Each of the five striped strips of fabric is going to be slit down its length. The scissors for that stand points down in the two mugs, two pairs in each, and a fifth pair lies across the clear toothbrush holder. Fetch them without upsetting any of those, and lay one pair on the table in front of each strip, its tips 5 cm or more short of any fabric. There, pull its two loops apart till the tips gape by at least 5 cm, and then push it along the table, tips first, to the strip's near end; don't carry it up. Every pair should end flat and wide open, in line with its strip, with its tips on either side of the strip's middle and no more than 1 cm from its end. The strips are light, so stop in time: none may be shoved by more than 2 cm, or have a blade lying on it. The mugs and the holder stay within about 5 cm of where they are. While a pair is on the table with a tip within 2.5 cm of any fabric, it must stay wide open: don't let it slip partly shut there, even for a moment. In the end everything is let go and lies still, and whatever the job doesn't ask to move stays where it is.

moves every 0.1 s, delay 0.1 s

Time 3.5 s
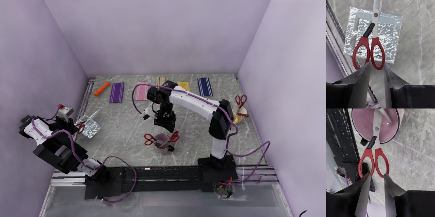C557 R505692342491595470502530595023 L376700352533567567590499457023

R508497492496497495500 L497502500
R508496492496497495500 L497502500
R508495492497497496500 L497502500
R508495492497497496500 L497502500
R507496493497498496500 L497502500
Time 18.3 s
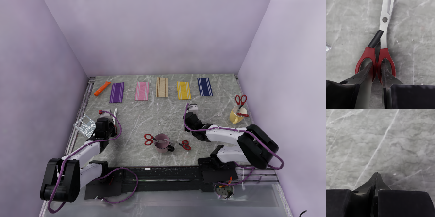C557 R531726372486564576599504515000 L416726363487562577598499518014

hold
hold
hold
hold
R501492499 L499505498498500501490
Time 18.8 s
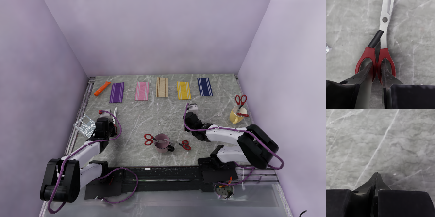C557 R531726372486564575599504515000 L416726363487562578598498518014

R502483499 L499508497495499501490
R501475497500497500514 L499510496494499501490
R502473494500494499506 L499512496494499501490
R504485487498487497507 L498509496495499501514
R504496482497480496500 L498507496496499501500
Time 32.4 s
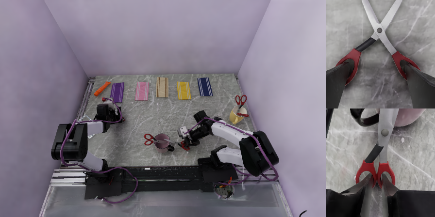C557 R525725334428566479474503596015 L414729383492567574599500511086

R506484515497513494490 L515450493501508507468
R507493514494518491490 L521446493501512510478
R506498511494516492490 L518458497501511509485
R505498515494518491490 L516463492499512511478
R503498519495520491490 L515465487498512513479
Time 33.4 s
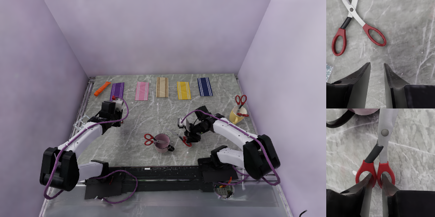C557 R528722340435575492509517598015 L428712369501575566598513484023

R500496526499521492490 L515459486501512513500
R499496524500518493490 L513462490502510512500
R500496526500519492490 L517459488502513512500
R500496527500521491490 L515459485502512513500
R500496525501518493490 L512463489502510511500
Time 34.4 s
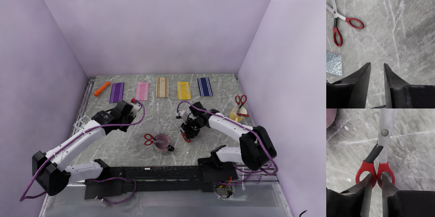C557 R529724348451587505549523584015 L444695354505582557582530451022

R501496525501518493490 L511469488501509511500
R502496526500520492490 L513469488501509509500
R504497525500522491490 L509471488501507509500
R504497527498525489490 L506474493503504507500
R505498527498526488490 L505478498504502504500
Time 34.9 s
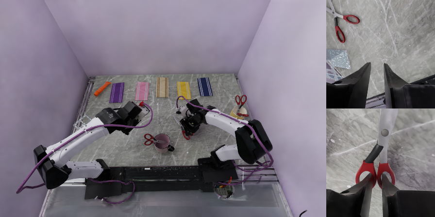C557 R529724353461592510568521570015 L450688347503586551570535437022

R506499525497527487490 L499484503505499502500
R508500523496528486490 L499484506506498501500
R508499523496528486490 L501483508507498499500
R509499523496528486490 L502483509507498499500
R510499522496528486490 L502485508506499499500
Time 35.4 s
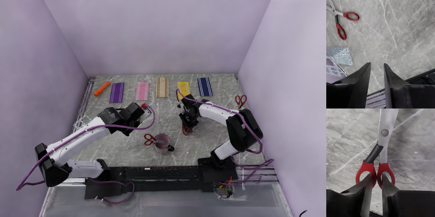C557 R529725361477597511587515546015 L450687346500586551568537437022

R511500521496528485490 L502491505504500499500
R512503518497524486490 L501497502
R512507514497520488490
R512511510499514491490
R511514509501510493490
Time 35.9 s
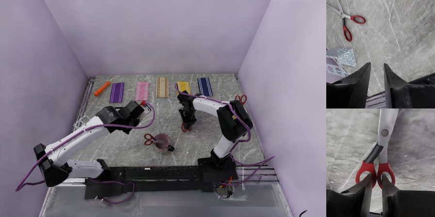C557 R529727366490599508597508522015 L451684348500584555569540439022

R510512510503507494490
R509511510503505495490
R510509508503504495504
R510507507502503495500
R510505506503503495500
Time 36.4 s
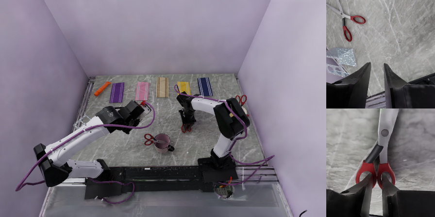C557 R530730366493600507598506518015 L451684348500584555569540439022

R510504506502503495490
R510504506502503495490
R510504506502503495514
R509503506503502496505
R507496504505502498507
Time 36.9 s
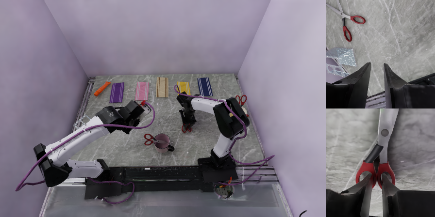C557 R531731367495600508599504516020 L451684348500584555569540439022

R504490502507502500500
R502483500512502502500
R500477502518502504500
R498478502523502506500
R495481503526503507500
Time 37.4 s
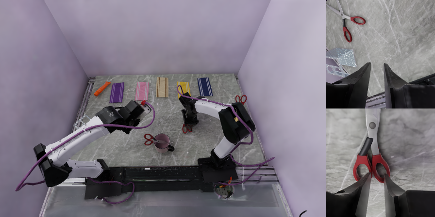C557 R534728367496598519599502513022 L451684348501584555569540439022

R494485504528503508500
R493485507529504508500
R492484510530504509500
R491482511531504509500
R491482511531504509500
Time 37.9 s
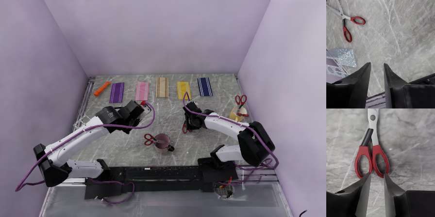C557 R534724365490587548599506511022 L451683348501584555569539439022

R492482511532505509500
R493486512528505507505
R493490513523505505505
R493494513515505502500
R493497512509503501500
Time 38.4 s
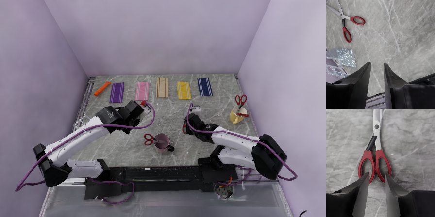C557 R534723365487569571599508511027 L451683348501584555569539439022

R494499510505502500500
R495502507502501499500
R495503505501500498500
R494501505
R493498505
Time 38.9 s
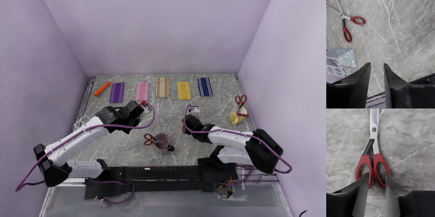C557 R534726366491569572600504508027 L451683348501584555569539439022

R492494506503500502500
R493493505503500502500
R493493505503499502500
R493492505503499502500
R493492505504499502500
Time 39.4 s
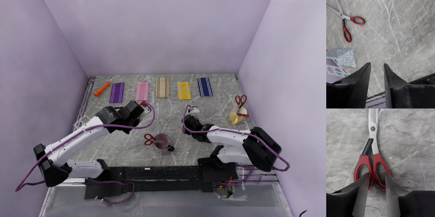C557 R534727367492569572600503508027 L451684348501584555569539439022

R493492505503499502500
R494493504503499501500
R496494503
R497495503
R497496502
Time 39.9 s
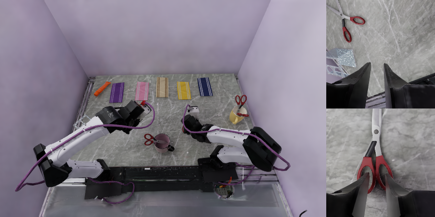C557 R532726367491568573600504508027 L451684348501584555569539439022

R499498501
hold
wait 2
R499502500499497499500
R497504500499495498500
R496506500498494497500
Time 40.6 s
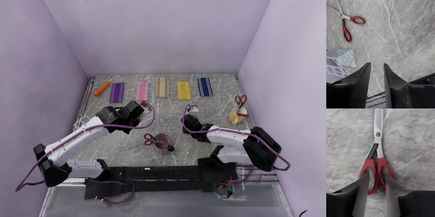C557 R532725368490567574600504509027 L451684348501584555569539439022

R495509498497493497500
R497511497496494497500
R497511497496495498500
R498510497496497499500
R498509497496498499510
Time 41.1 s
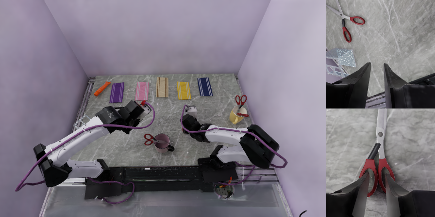C557 R531727368490568573599500514027 L451684348501584555569539439022

R499508497497498499510
R498506499497499500520
R498504500498499501513
R498503501498500501522
R498503501498500501514
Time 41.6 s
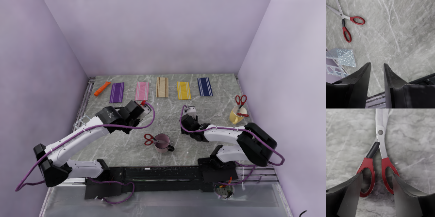C557 R531728368491569572599498514051 L451684348501584555569539439022

R498503502498500501523
R498503502498501501514
R499502502498501501522
R499502503498502501514
R500502502498502501509
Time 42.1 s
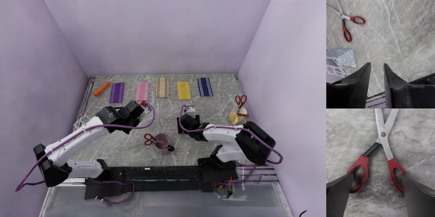C557 R530728369491569572599498514083 L451684348501584555569539439022

R501503501
R502503500
R502503500
R502503500
R502503500
R501503499
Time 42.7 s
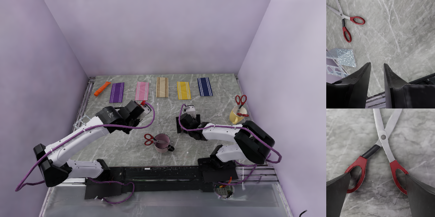C557 R531728369492569572599498513088 L451684348501584555569539439022

R500502498
R499502498
R499501498
R500501498
hold
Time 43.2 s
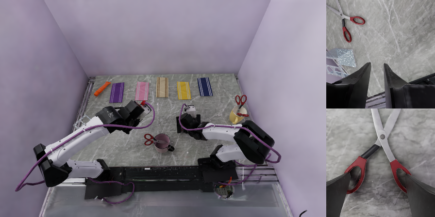C557 R531729369492570571599499512088 L451684348501584555569539439022

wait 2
R501501502
R502501504
R502501507
R501500509
R499498511502499500500
R499498512503499500500
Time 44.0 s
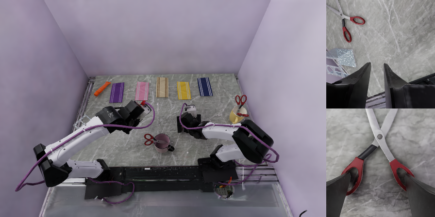C557 R531730370493571570599500510088 L451684348501584555569539439022

R499498513503499500500
R499498513503499500500
R499498514503499499500
R499498514503499499500
R499498514
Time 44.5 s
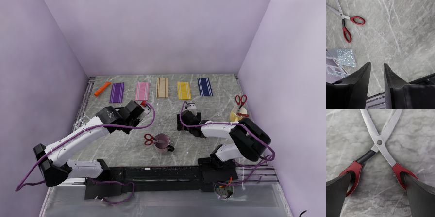C557 R532730374493571571600500509088 L451684348501584555569539439022

R500498514
R500498514
R500498515502498499500
R499498515503498499500
R499498515503498499500
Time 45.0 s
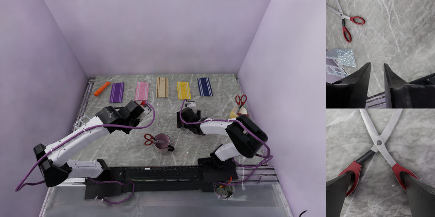C557 R532730378494570571600500508088 L451684348501584555569539439022

R499498515503498499500
R499498515503499499500
R499498515
R499498515503499499500
R500499515
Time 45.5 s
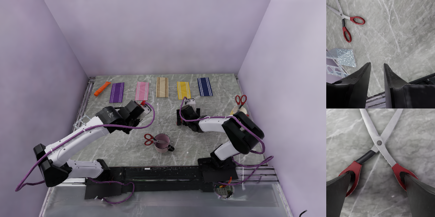C557 R532730382494569572600500508088 L451684348501584555569539439022

R500499515502498499500
R500499514502498499500
R500499514502498499500
R499499510502498499500
R499499510502498499500
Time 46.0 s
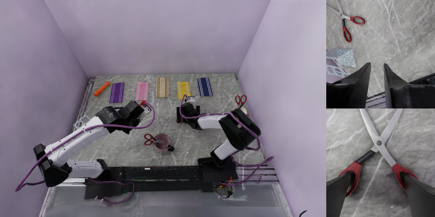C557 R532730387494569572600500507088 L451684348501584555569539439022

R499499510502498499500
R500499510
R500499511
R500499512503499499500
R499499511503499499500
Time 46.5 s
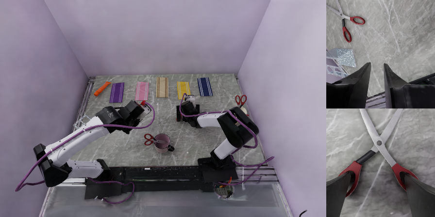C557 R532730389494569573600500508088 L451684348501584555569539439022

R500499508
R500499505
R501499504
R501499504
R501499504
R501499503
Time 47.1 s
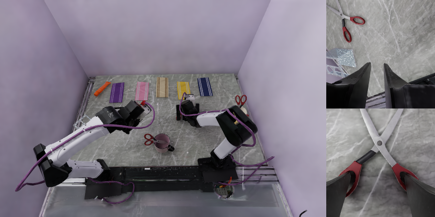C557 R531730391494568573600500508088 L451684348501584555569539439022

R500499502
hold
hold
hold
hold
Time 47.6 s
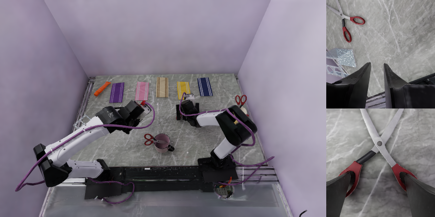C557 R531729392494567574600499509088 L451684348501584555569539439022

R500491500 L504497498499502502500
R501481499 L509494495498505504500
R507468498498500501487 L515490492497508506500
R513456497496501501487 L519486491496510508500
R512466496496501501490 L513487494498507506500
R520474489491500500481 L510488494498506507500
R527485481486499499482 L507489494498506508500
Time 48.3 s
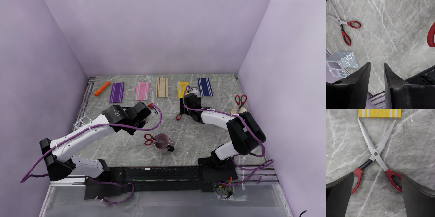C557 R534716394494564576600502506072 L457682345502586551560540431022

R532485480484499499487 L509487494498507508500
R532476481486499500479 L511488494498507508500
R530475480485498501480 L509490494498507509500
R531478478484498501486 L509491494498507509500
R533480476483498501487 L509493494497508509500
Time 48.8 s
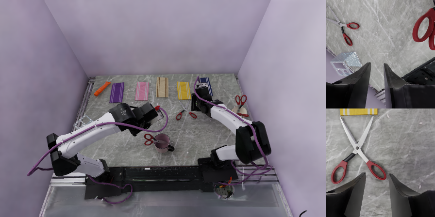C557 R547707393496573568600504502038 L463679342501588548551541424022

R533481474482497501488 L509494494498508509500
R531481474482497502491 L509495494498508509500
R532481474482497502500 L511496493498509508500
R532483473482497503500 L511497493497509509500
R531487472481496503500 L511497493497508508500
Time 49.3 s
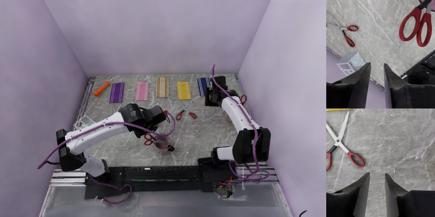C557 R563697390498581558600504497025 L468679339499590544540541418022

R531490472480496504500 L511498493497508508500
R530489472479496505500 L511500492497508508500
R529488473480496505500 L510500492497509508500
R529488472480497506500 L511503491496509508500
R529490470480497506500 L512505491496509508500
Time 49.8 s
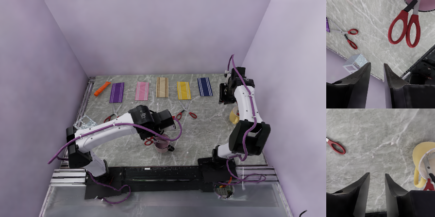C557 R580690387498590544600505493025 L473680337496591542528541414022

R528491470481497507500 L512506491496509508500
R528492470481497507500 L513507491496509508500
R528493471481497508500 L513507490495509508500
R525493472481497508500 L512507491495509507500
R513496476485497507500 L508504493496507506500
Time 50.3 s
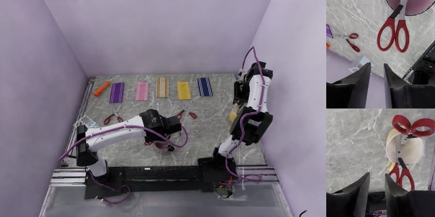C557 R598686383497596528599506489025 L479684334493592540516540410022

R507498476485497508500 L506506493496506505500
R504499476486497508500 L506506494497505505500
R507499479486498508500 L507508494497505505500
R507501480487499507500 L507509494497505505500
R502500481488499507500 L506507495497504504500
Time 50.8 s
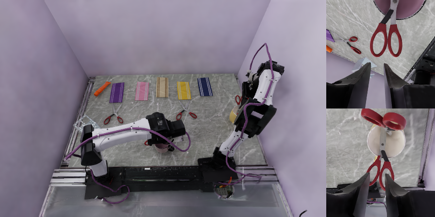C557 R607687380494598517599508489025 L481687333490592538508538408022

R497500482489498507500 L505507496498503502500
R495501483490499506500 L505509497498503502500
R494504484490499507500 L504511497498502502500
R494505485489499507500 L503513497498502503500
R495505486490499507500 L502515496498502503500
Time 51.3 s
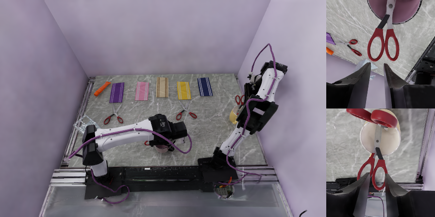C557 R610689379490599510599511489025 L482689332491592537506538408022

R494503486491499506500 L502513496498502503500
R492499486492499505500 L501510497498502503500
R491496486493500504500 L501507497498502502500
R491495487494500504500 L500506498498501503500
R490496487494500504500 L499506497498501503500
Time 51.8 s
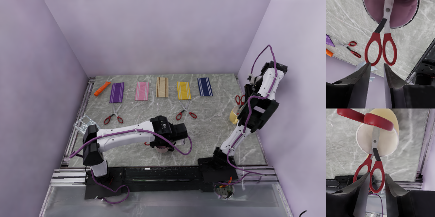C557 R611691378488599506599512489025 L483691332491592537505538408022

R490496487494500504500 L499505497498501503500
R491496488495500504500 L499504497498501503500
R493497491496500503500 L499503498
R495498494497500502500 L498501498
R497499497 L498500499
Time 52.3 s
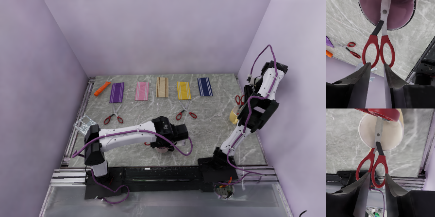C557 R609690376486599502598514488025 L484692331489593536504536407022

L497499499
L497499500
L498499500
L498499500
hold
